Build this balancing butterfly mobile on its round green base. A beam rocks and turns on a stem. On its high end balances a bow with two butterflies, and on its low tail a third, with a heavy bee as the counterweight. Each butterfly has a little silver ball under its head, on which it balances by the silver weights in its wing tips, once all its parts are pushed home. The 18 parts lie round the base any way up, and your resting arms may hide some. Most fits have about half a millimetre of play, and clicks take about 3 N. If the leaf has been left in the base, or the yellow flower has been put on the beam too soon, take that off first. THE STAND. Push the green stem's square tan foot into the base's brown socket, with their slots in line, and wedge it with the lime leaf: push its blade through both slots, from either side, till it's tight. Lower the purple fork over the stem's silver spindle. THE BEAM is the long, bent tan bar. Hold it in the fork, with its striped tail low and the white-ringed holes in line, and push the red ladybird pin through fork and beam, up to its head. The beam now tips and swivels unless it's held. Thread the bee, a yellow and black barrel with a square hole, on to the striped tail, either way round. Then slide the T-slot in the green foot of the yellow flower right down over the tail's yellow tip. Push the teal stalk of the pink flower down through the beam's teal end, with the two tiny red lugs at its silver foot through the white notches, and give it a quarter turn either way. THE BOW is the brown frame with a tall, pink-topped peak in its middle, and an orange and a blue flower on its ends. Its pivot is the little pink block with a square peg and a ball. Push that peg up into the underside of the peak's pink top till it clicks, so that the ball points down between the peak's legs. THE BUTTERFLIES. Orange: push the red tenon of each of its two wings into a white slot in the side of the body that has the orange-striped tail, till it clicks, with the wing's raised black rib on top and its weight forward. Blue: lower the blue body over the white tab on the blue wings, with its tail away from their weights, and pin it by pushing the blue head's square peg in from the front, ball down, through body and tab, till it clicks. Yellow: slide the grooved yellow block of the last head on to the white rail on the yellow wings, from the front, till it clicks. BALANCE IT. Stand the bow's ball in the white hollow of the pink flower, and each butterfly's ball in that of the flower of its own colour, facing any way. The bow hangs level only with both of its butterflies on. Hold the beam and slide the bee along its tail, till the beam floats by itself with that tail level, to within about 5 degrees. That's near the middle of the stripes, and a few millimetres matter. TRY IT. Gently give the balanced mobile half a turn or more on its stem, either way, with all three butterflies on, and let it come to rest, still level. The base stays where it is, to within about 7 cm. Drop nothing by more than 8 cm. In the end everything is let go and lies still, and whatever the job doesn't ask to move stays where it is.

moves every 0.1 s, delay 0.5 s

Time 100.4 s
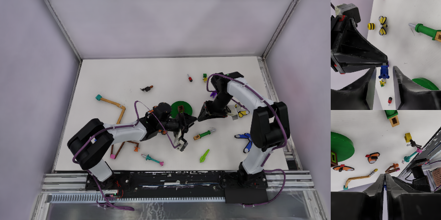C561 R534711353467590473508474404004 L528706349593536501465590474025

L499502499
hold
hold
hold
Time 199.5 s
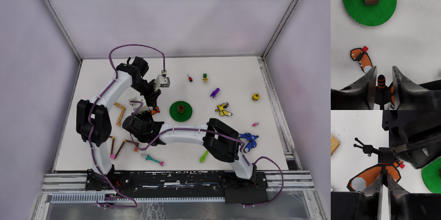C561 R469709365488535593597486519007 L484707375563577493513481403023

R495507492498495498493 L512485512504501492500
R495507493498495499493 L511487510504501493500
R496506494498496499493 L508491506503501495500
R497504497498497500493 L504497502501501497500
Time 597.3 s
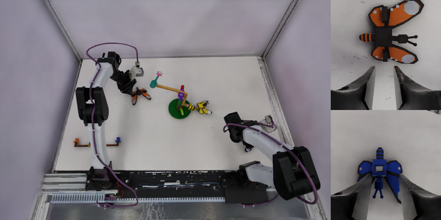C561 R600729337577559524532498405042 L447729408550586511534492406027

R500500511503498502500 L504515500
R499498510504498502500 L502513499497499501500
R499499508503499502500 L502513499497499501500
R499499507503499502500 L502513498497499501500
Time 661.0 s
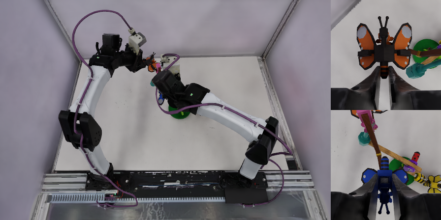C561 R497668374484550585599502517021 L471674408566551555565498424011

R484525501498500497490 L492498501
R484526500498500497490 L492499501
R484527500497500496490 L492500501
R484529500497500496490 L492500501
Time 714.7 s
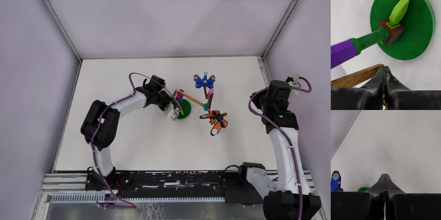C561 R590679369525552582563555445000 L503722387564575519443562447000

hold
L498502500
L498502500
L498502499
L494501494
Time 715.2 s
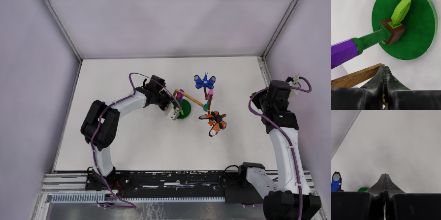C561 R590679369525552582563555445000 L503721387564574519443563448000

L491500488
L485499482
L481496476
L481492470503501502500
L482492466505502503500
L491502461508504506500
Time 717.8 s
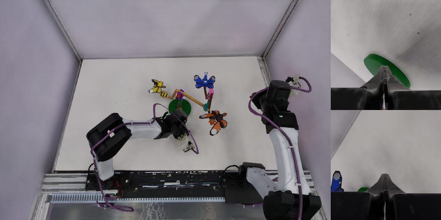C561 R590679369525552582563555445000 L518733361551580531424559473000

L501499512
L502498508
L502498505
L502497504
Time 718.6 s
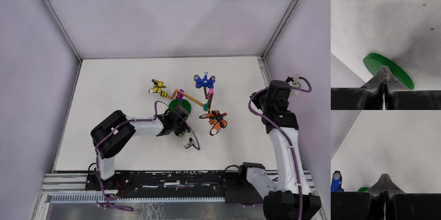C561 R590679369525552582563555445000 L518734365550580533424559472000

hold
hold
hold
L500501502
L501502503
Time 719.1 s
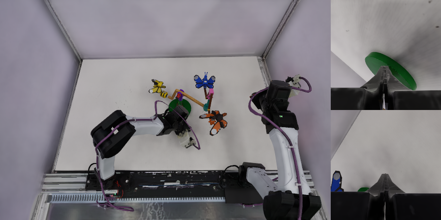C561 R590679369525552582563555445000 L519734366551579533425560472000

L501503504
L502503504
L501501505
L501500505
L499498507501500499500
L498498507501499499500
L498498505
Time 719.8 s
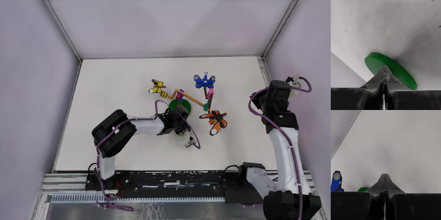C561 R590679369525552582563555445000 L519735367550580534424559472000

L497498508502498500500
L496497510503498500500
L496497511503498500500
L495497510502497500500
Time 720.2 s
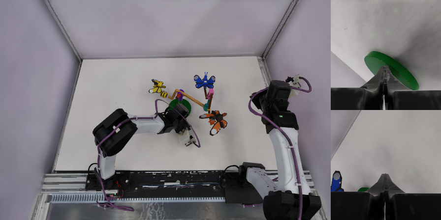C561 R590679369525552582563555445000 L519735368551579534425560472000

L496497509502497500500
L496497509502497500500
L496497509503497500500
L496497509503497500500
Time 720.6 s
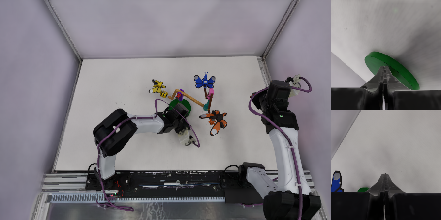C561 R590679369525552582563555445000 L519735368551579533425560473000

L496497509503497500500
L496497509503497500500
L496497509502497500500
L496497508502497500500
L497502499500499501500
L498507489498501501500
L498506486
L497505484
L496504480
L496502476
L495500469498500502500
L495497463497501502500
L491488460497499499500
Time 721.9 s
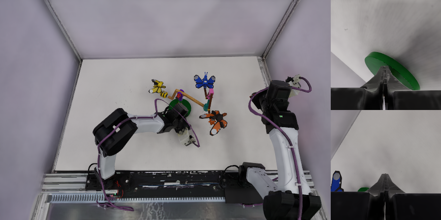C561 R590679369525552582563555445000 L519735368551579533425560473000

L489481457495498497500
L479476463494495495500
L473473471493491493500
L470479475492491494500
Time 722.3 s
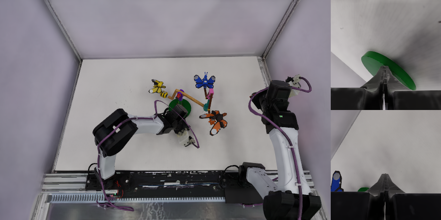C561 R590679369525552582563555445000 L516735367548579537424559472000

L467484477491490495500
L462487481490489495500
L459488482490488495500
L458487482490488494500
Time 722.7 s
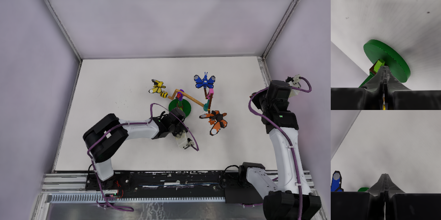C561 R590679369525552582563555445000 L512725363551575542431565468000

L459487481490488494500
L459490481489488494500
R500501500500500500522 L459492481489488495522
R500500500500500500522 L458494482489489495522
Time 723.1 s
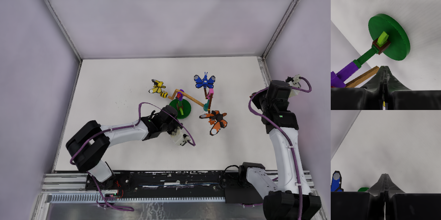C561 R590679369525552582563555445000 L503717364551571548441570459000

R500501500500500500519 L459496481489489495520
R500501500500500500524 L459498482489489494523
R500501500500500500522 L461499481489489494521
R500501500500500500517 L464501481489490494517
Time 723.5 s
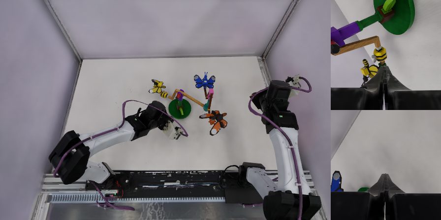C561 R590679369525552582563555445010 L490705367549566557457575450011

R500501500500500500523 L464501481489490493523
R500500500500501500522 L465501483490490493522
R500501500500500500517 L469500483490491492516
R500501500500500500524 L471498484491491491523
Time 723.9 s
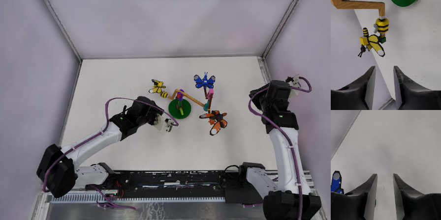C561 R590679369525552582563555445041 L477697368544563564471578444042

R500501500500500501522 L473497485491491490522
R500501500499500501517 L478495486492492489517
L478491488493492488500
L479489488494492487500
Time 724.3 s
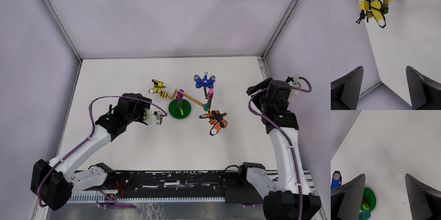C561 R590679369525552582563555445064 L462692370535561571486579440065

L484492488495494488500
L483492488495492487500
L484493489496492487500
L489495490496494488500
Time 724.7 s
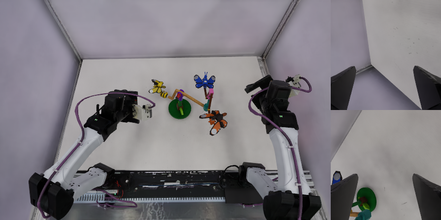C561 R590679369525552582563555445085 L448687370525559576503578438087

L491496490496494488500
L497497490497495488500
L498498490497496488500
L500499491497497489500
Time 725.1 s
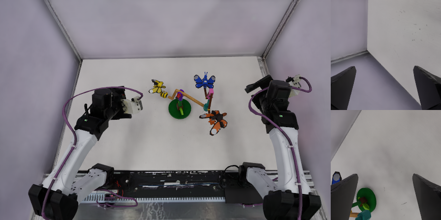C561 R590679369526552581563555445085 L436683371516557581520578441087

L503499492497498490500
L506500493497499490500
L508502494497500491500
L508504494497499492500
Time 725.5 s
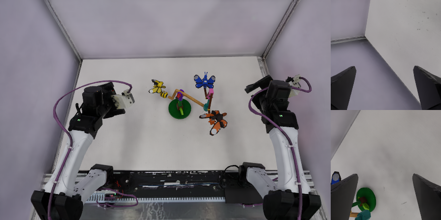C561 R590679369525553581563555445085 L429680371510555583530578445087

L508505495497499492500
L507505495497499492500
L508504496497500493500
L509505496497501494500
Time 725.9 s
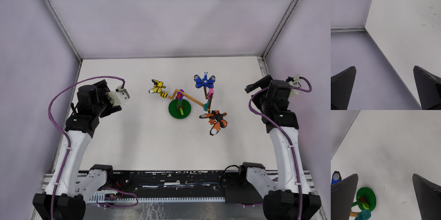C561 R590679369525553581563555445085 L425678371506554584538577449087

L513506496497503495500
L514507495497504495500
L514506495497505496500
L514506495497505496500
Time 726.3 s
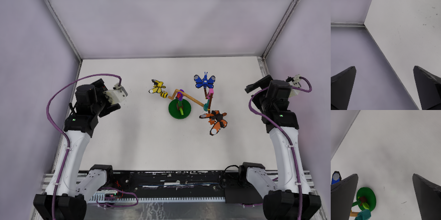C561 R590679369525553581563555445085 L423677371503553585544575451087

L513506495497505496500
L512505496498504497500
L510504497499504498500
L508502498499503499500
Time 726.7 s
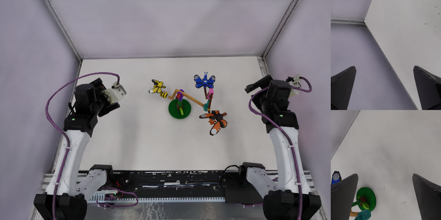C561 R590679369525553581563555445085 L423677371502553585545575452087

L504501498
hold
hold
hold
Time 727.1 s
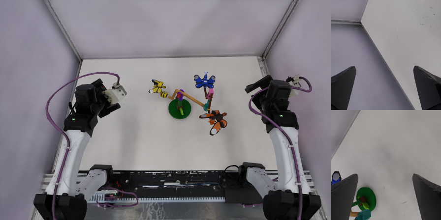C561 R590679369525553581563555445085 L425679370505555584546573450087

hold
hold
hold
hold
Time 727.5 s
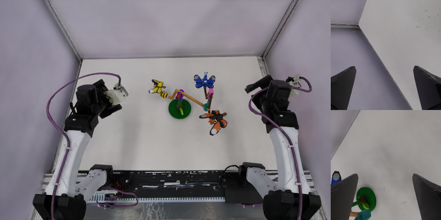C561 R590679369525553581563555445085 L426679369507555583546572448087

hold
hold
hold
hold
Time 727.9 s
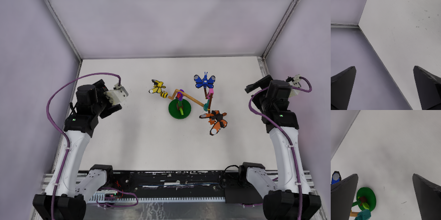C561 R590679369525553581563555445085 L426679369507555583546572448087

hold
hold
hold
hold
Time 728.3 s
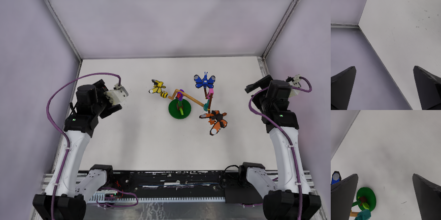C561 R590679369525553581563555445085 L426679369507555583546572448087

hold
hold
hold
hold
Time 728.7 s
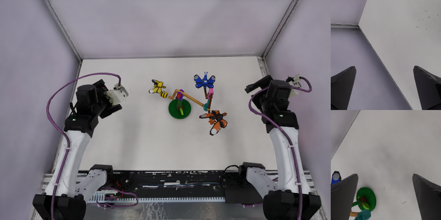C561 R590679369525553581563555445085 L426679369507555583546572448087

done
